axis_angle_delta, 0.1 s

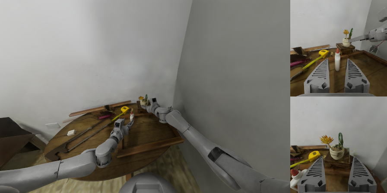R 710 -7 179, 85 28 -44, 30 -95 -2, 119. L 543 166 139, 92 -17 -34, -18 -98 0, 75. Base. Camera 50 22 706, 84 0 -54, -1 -100 0

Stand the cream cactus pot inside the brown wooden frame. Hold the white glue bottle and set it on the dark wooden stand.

right position: 0.5 0.9 0.1; rotation: -0.53 -0.68 0.51 1.2; gripper: 11.9
left position: 0.0 0.0 0.0; gripper: 7.6
base: 0.0 0.0 0.0
